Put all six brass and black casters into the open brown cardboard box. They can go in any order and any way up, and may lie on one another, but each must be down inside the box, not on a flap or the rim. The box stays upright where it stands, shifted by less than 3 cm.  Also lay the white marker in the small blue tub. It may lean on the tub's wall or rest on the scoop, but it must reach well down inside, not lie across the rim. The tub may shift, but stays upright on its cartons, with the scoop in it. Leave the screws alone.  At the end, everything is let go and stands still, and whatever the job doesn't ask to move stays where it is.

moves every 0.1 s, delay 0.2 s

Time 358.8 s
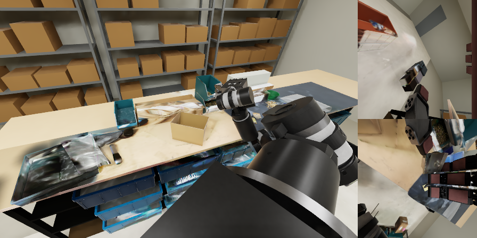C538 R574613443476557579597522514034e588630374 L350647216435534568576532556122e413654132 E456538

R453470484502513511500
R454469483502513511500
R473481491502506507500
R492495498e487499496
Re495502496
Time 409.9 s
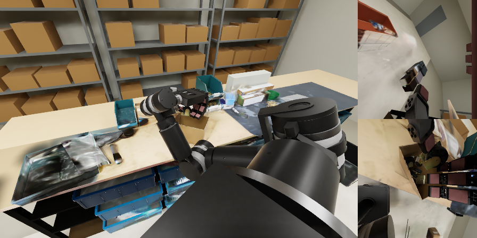C538 R510616417484550585592540494033e514626335 L350647216435534568576532556122e413654132 E456538

hold
hold
R500506500
R500512500500501499500
R500513500
R500511500e509507507
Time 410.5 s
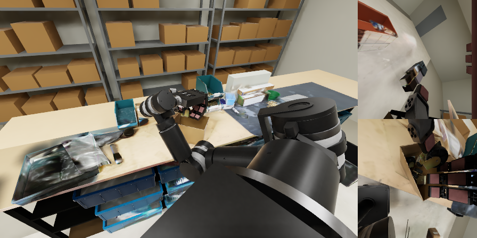C538 R510618417485550585592539494033e515627335 L350647216435534568576532556122e413654132 E456538

R500511500e510508509
R501512501
R501514500
R500512499
R500512500
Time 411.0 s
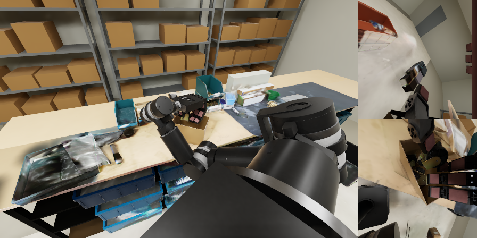C538 R510625417485550585592539493033e519630337 L350647216435534568576532556122e413654132 E456538

R501513500e509507505
R501514500e510507506
R500510501
R500508500
R500509500
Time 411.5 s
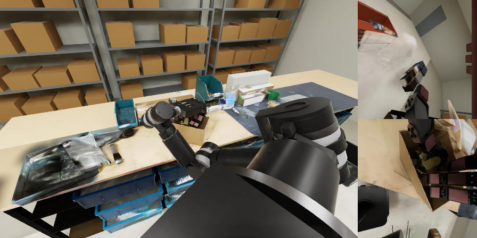C538 R510632417485550585592539493033e522633337 L350647216435534568576532556122e413654132 E456538

R501510500
R501510499
R500505499500500500529
R500501500500500500529e503501505
R500500500500500500508e503500505
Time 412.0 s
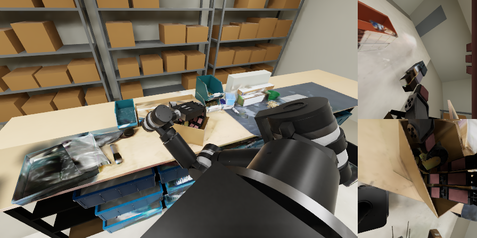C538 R510636416485550585592539493053e524635336 L350647216435534568576532556122e413654132 E456538

hold
hold
hold
hold
R500478500
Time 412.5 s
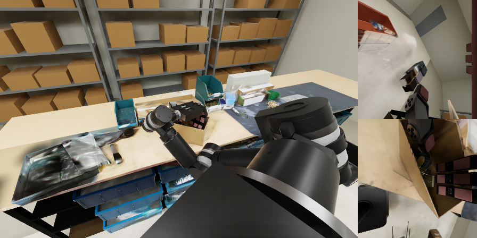C538 R510636417485550585592539493061e523633338 L350647216435534568576532556122e413654132 E456538

R500456500
R499450501
R499450501
R508453504501498501510
R517455506502497501510
R531464509501494500523
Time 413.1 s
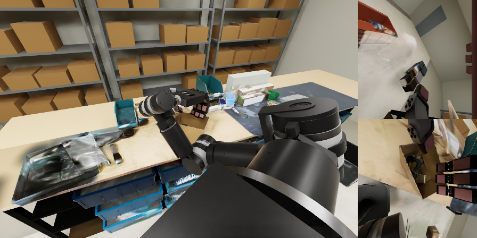C538 R512611417484550585592538495068e517626344 L350647216435534568576532556122e413654132 E456538

R541470513501492500520
R544472514502492501526
R544472513502492501520
R525485507501496501506
R505497502
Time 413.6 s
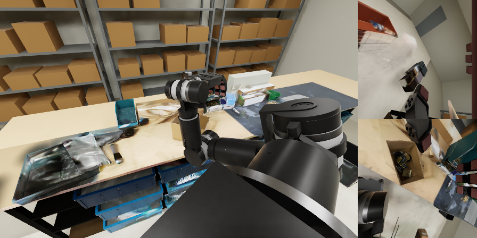C538 R533593423472549583592538509112e519624351 L350647216435534568576532556122e413654132 E456538

hold
hold
hold
R501502501e503503500
R506510506e509509500
R512521512500501498500e519517500
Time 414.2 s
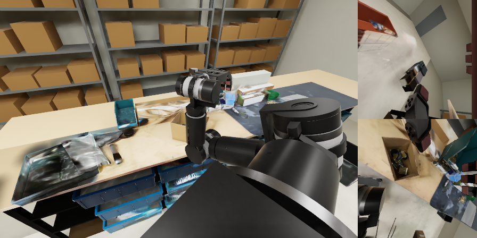C538 R534593424471548583592539510112e523625353 L350647216435534568576532556122e413654132 E456538

R519532516e529524499
R526540520499501498500e538529498
R534547521499501497500e547532496
R541550520500501497500e557534493
R549552519500501496500e566532490
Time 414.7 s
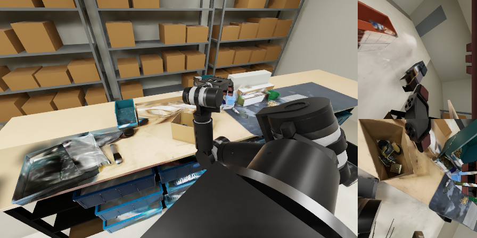C538 R545610434473548583593537509112e540636351 L350647216435534568576532556122e413654132 E456538

R556552517500500496500e575529486
R562546514502499496500e582522483
R564542511502498496500e588515478
R565534507502497496500e590504477
R562524505503495497500e591494477
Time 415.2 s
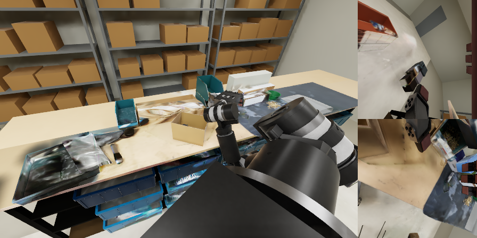C538 R574636443474547584594532512112e580648344 L350647216435534568576532556122e413654132 E456538

R558515503503494497500e589482478
R550508502502493497500e584472480
R540501501501491498500e576464484
R530497500501490498500e570457487
R519494499500490499500e560454492
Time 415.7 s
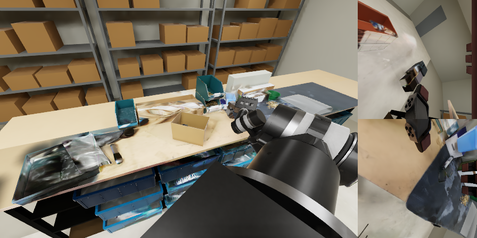C538 R601644446463543582592529526112e624639334 L350647216435534568576532556122e413654132 E456538

R510494498498489500500e551452495
R503494497498489501500e541453498
R497495497498490501500e533456501
R494497496497492501500e524463505
R493498496497493501500e517469505
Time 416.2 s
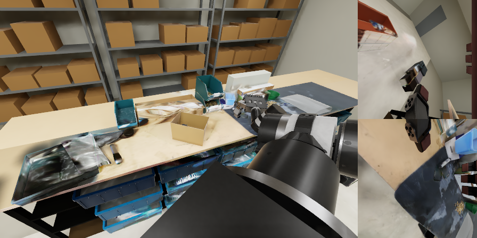C538 R605641445446542573584532544112e650617331 L350647216435534568576532556122e413654132 E456538

R494499497498495500500e511477504
R496500498498497500500e506487503
Re502496501
hold
hold
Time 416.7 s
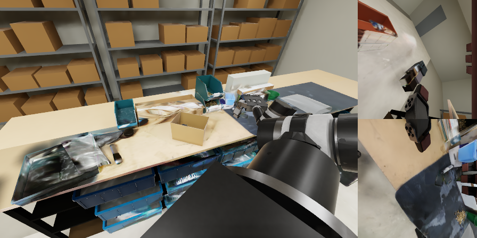C538 R602640443440544566580535549112e657605332 L350647216435534568576532556122e413654132 E456538

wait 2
R502505502500498500500
R504511504500496500500
R507513504499496500500
R507513504498496500500
R504508502
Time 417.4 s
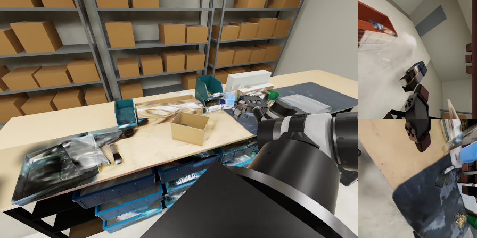C538 R603643445436544563577536553112e658604330 L350647216435534568576532556122e413654132 E456538

R504507502500497499500
R504510504500495500500
R506513504499496500500
R506512504499495500500
R504508502499497500500
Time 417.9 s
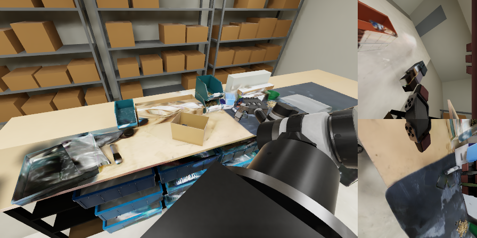C538 R605649447432545558573536558112e660601328 L350647216435534568576532556122e413654132 E456538

R504509502499499499500
R501512502
R502511501500498500500
R501510500
R501511499
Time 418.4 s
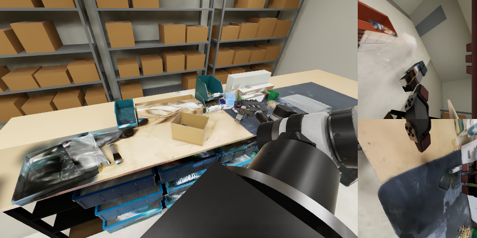C538 R607654448429546554570537561112e660601327 L350647216435534568576532556122e413654132 E456538

R499509498
R500507497
R502503492
R503501488
R504501487
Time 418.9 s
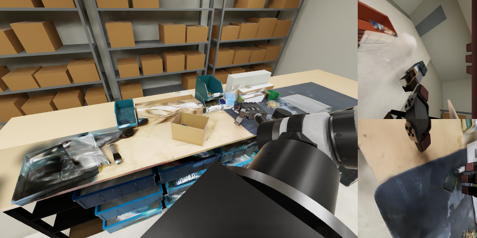C538 R607658446429546553570537562112e659604323 L350647216435534568576532556122e413654132 E456538

R505501487
R505501487
R504501486
R505500486
R505500487
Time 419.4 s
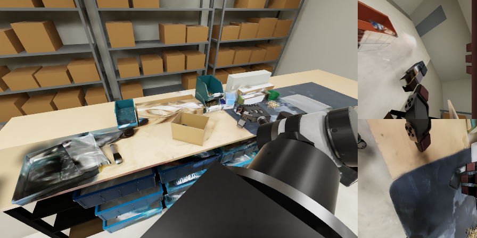C538 R609658439429546553570537562112e660603316 L350647216435534568576532556122e413654132 E456538

R504501487
R504501487
R505500486
R505500487
R505501488
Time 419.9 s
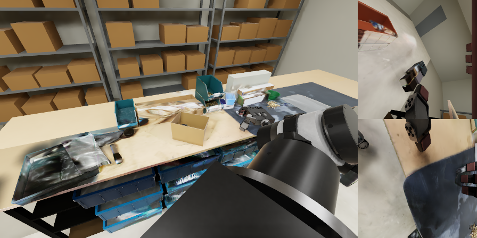C538 R611658432429546553570537562112e660602308 L350647216435534568576532556122e413654132 E456538

R504501487
R504500486
R505500487
R503490495
R501480503500501500500
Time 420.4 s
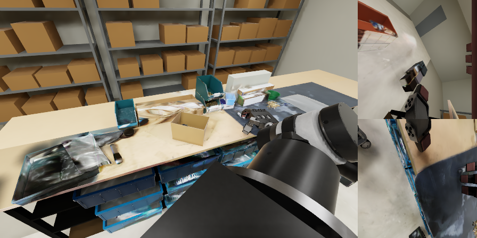C538 R614658425429546553570537562112e660600303 L350647216435534568576532556122e413654132 E456538

R500481513501505498488
R499485520501509496488
R496485522502509496490
R495485523502508497489e490523530
R496486523502509497490e488525532
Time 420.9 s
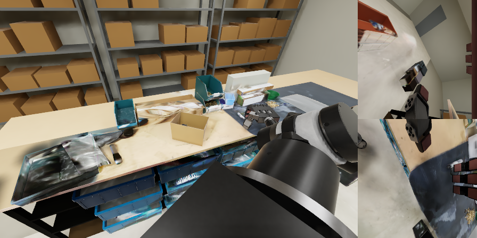C538 R615650432438549562579532553087e661601312 L350647216435534568576532556122e413654132 E456538

R496485523502510497488
R496484523502509497491
R496484523503509497489
R497485522502510497491
R496485523502509497488
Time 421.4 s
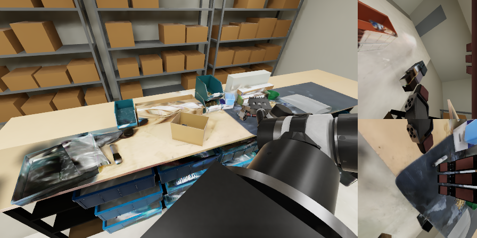C538 R614643444455551573589524538068e653612331 L350647216435534568576532556122e413654132 E456538

R497485523503509497490
R496484523503510497489
R496491513501505498500
R496496505
hold
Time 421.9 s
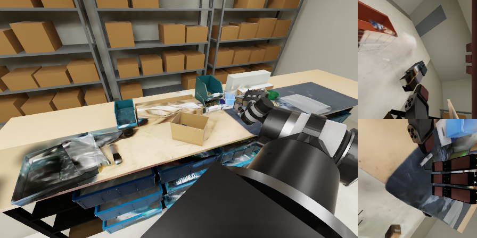C538 R612636455470551581595518524045e640622346 L350647216435534568576532557122e413654132 E456538

hold
hold
R502503511e493507501
R503512536501501501500e473522507
R499522551500501501500e457531512
R493521539e463523511
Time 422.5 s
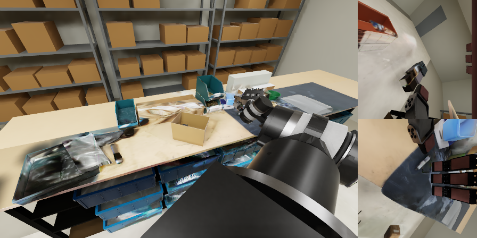C538 R614638462471550581596517524045e636625348 L350647216436534568576532556122e413654132 E456538

R494509516e484509504
R498501503
hold
hold
hold
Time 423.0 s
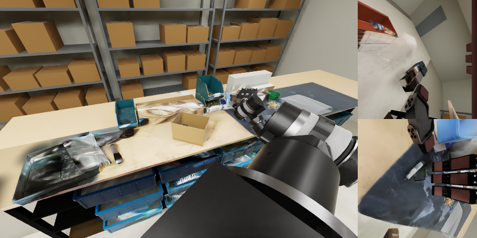C538 R612643472471551581596518523045e624633352 L350647216435534568576532556122e413654132 E456538

R502505500498501497500
R505511500495503493500
R504512500495503492500
R503511500495503493500
R504512500494504492500
R503511500495504492500
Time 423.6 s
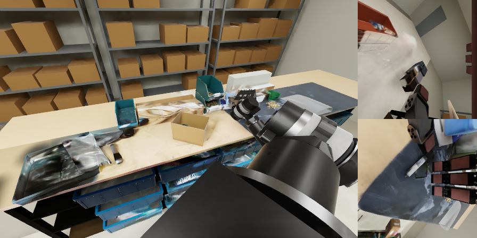C538 R615648472481560578598508518045e621634355 L350647216435534568576532556122e413654132 E456538

R502512500496503494500
R502513501497502495500
R501507500498501497500
R500506500
R500509500
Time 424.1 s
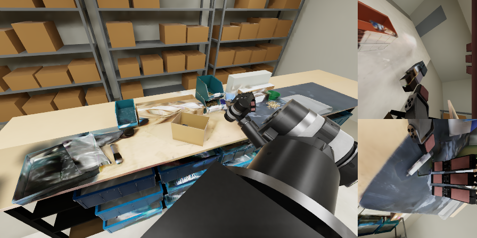C538 R616654472492567574599498512045e615636357 L350647216435534568576532556122e413655132 E456538

R500510500
R500510500
R500507499500500500490
R500504499500500500490
R500502500500500500492
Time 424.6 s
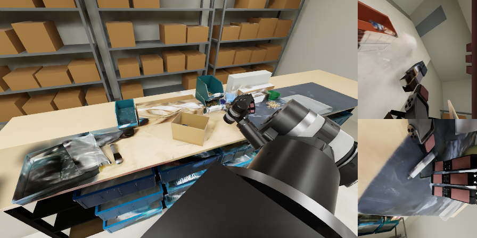C538 R616659472492567574599498512034e614637356 L350647216435534568576532556122e413655132 E456538

R500502500500500500491
R500502500500500500495
R500502500500500500493
R500502500500500500495
R500501500500500500494
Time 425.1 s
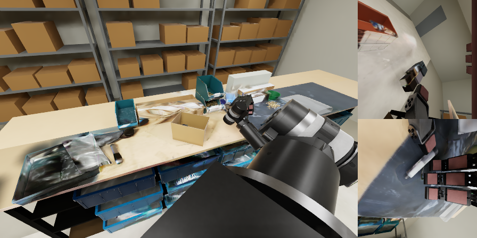C538 R617660472492567574599498512019e614637356 L350647216435534568576532556122e413654132 E456538

hold
hold
hold
R499486500
R499471500
R500466502
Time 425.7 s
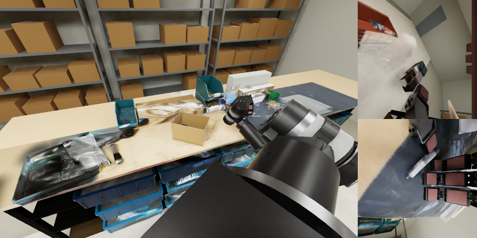C538 R616658471492567574599498512013e615637357 L350647216435534568576532556122e413654132 E456538

R500468503501500501500
R499470504509499505500
R499472505515498508500
R501475504515498507500
R500474505515498507500
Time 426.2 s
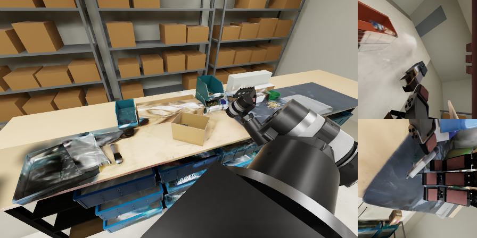C538 R616641473486557581599504514013e617634358 L350647216435534568576532556122e413654132 E456538

R499475507515498507500
R499476510515498507500
R498478514515498507500
R496479518516498507500
R495481522515498507500
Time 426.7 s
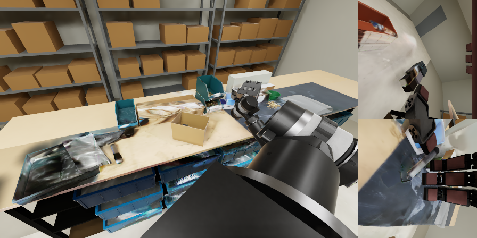C538 R614627479476527593597513521013e620635355 L350647216435534568576532556122e413654132 E456538

R494481526515498507500
R496488520510499505500
R497493512506499503500
R497494511505499503500
R498495510505500502500
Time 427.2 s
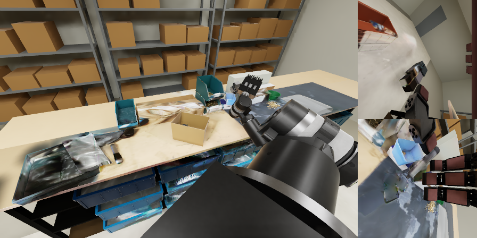C538 R612619490471501596594518528013e614636358 L350647216435534568576532556122e413654132 E456538

R498494509505500502500
R497496509503499502500
R498496507503499502500
R499496506503500501500
R499497506503500501500
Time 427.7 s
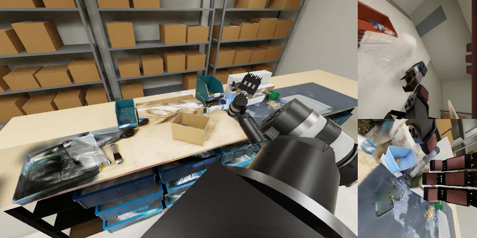C538 R610616495470492595593520531013e611636361 L350647216435534568576532556122e413654132 E456538

R498497506503499502500
R499497505
R499497504502500501500
R499497504
R499498504502500500500
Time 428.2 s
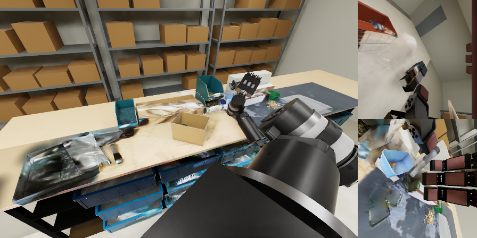C538 R610615498470486594592521533013e609635362 L350647216435534568576532556122e413654132 E456538

R499498504
R499498503501500501500
R499498503
R500499503501500500500
R500498502502500500500
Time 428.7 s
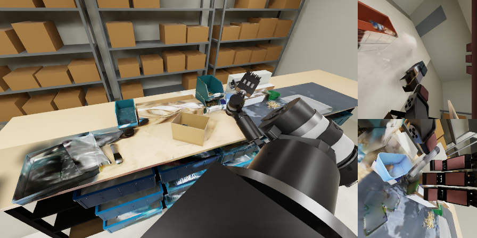C538 R609614500470484594592521533013e607635364 L350647216435534568576532556122e413654132 E456538

R499498502
R499499502501500501500
R500499502
R500499502
R499498502501500500500
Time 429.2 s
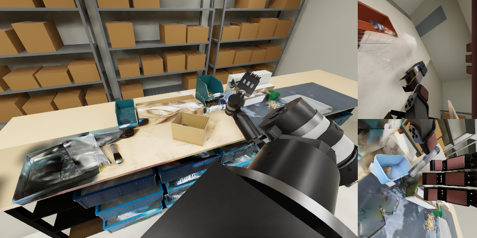C538 R609614501470481594592521534013e606635365 L350647216435534568576532556122e413654132 E456538

R499498502
R500499502501499501500
R500499502
R500499502
R500498501501500500500
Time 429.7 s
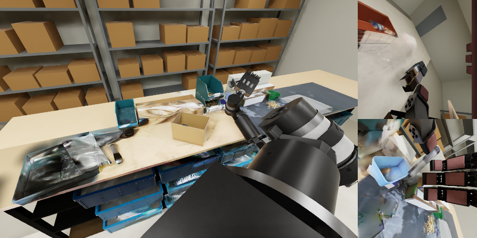C538 R609613502469480593591522535013e606635365 L350647216435534568576532556122e413654132 E456538

hold
hold
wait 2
R495502502500499500500
R489504503500497501500
R487505503500496501500
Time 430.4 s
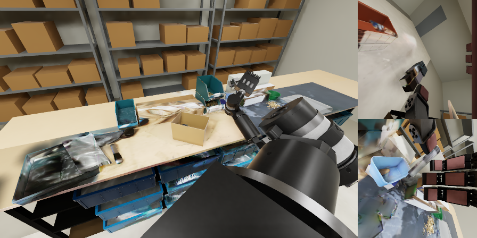C538 R608613502469479593591521536013e605635366 L350647216435534568576532556122e413654132 E456538

R492504502
R494505501500498500500
R492507501
R493508501500498500500
R494506502
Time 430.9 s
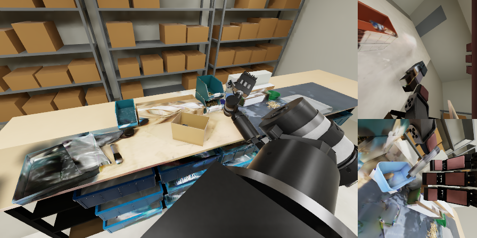C538 R603616503464478591589522540013e605635366 L350647216435534568576532556122e413654132 E456538

R497507501
R499507500
R500507500
R500507500
R500506500
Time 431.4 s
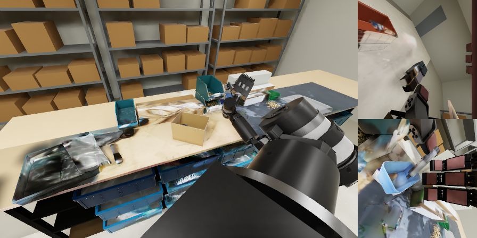C538 R601620504463478590588522542013e604636365 L350647216435534568576532556122e413654132 E456538

R500505500
R499503500
R499503500
R500504500
R500504500
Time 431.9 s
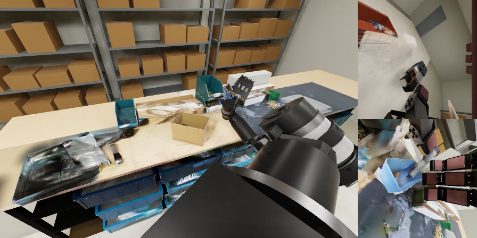C538 R601622504463478590588522542013e603636365 L350647216435534568576532556122e413654132 E456538

R500503500
R500502500
R500502500
R500503500
R500503500
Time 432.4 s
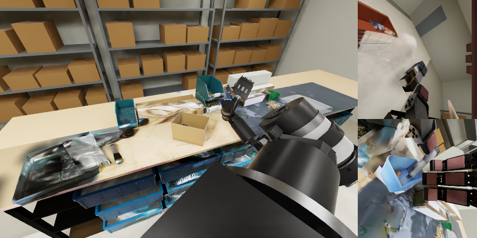C538 R601624504463478590588522542013e603636365 L350647216435534568576532556122e413654132 E456538

R499502500
R499502500
R500502500
R500502500
R500502500
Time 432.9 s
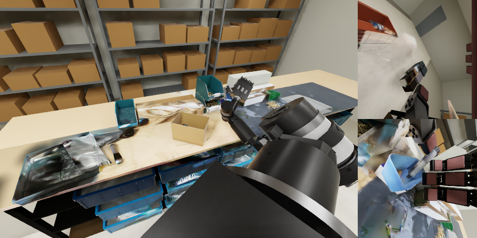C538 R601625504463478590588522542013e603636365 L350647216435534568576532556122e413654132 E456538

R500502500
R500502500
R500502500
hold
hold
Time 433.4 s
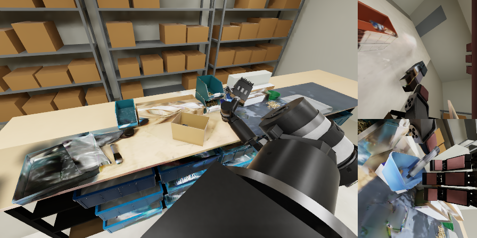C538 R601626504463478590588522542013e603637365 L350647216435534568576532556122e413654132 E456538

hold
hold
R499500500500500500518
R500500500500500500518
R500500500
hold
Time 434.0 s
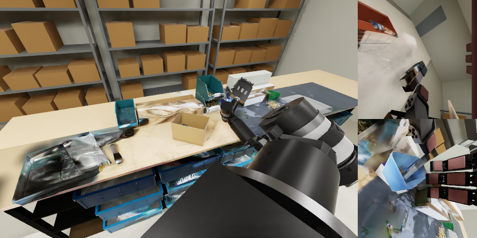C538 R601626504463478590588522542031e603637365 L350647216435534568576532556122e413654132 E456538

hold
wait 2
R500489500
R500479500
R501476499
R501476499
